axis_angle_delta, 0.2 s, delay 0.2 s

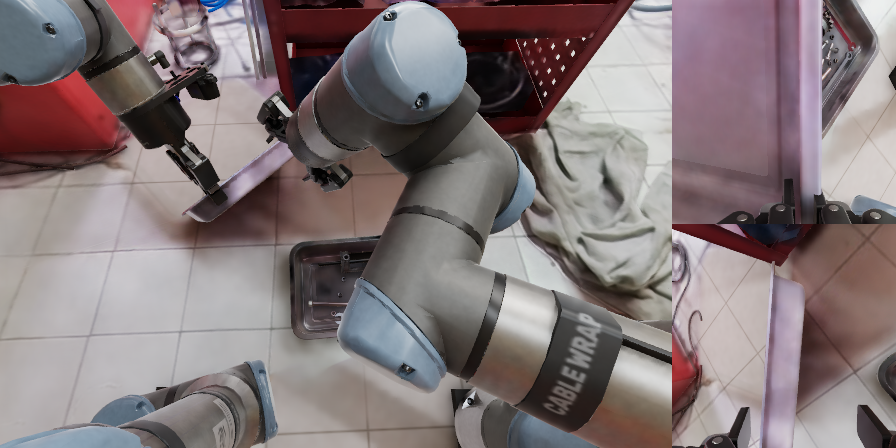R 387 75 358, 38 39 -84, -52 -66 -55, 75. L 353 201 302, -34 -35 -87, -60 -63 49, 14. Camera 75 2 768, 44 1 -90, 0 -100 -1

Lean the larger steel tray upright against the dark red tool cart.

right position: 1.6 5.0 -3.9; rotation: 0.81 0.25 -0.53 3.8; gripper: 7.5
left position: 0.3 -0.4 0.3; rotation: -0.34 0.33 0.88 1.6; gripper: 0.0
